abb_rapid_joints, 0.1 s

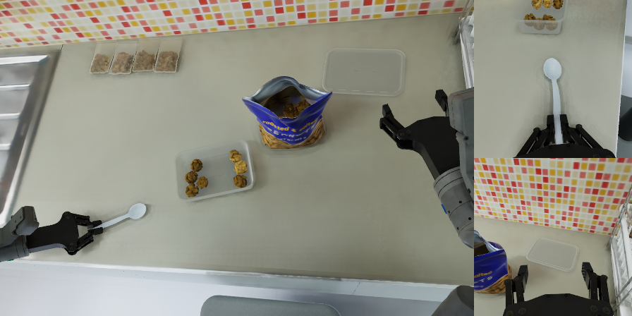R joints -1 8 33 -126 -8 49 55, 469 -328 215, 93 25 -27, 26 -96 3, 72. L joints 40 56 -21 -101 -32 -3 -63, 307 283 13, 36 -79 -50, -91 -41 -1, 8. Camera 147 -205 778, 38 23 -90, 9 -97 -21
T_ROB_R: MoveAbsJ [-1.2,8.4,33.4,-125.8,-8.1,49.3,54.5], vmax, fine, tool0;
T_ROB_R: g_MoveTo 72.4;
T_ROB_L: MoveAbsJ [39.7,56.4,-20.7,-101.4,-31.8,-3.0,-62.8], vmax, fine, tool0;
T_ROB_L: g_MoveTo 8.5;

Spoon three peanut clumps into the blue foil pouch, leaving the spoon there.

T_ROB_L: MoveAbsJ [39.9,56.9,-20.5,-101.4,-32.3,-3.2,-62.3], vmax, fine, tool0;
T_ROB_L: g_MoveTo 0.0;
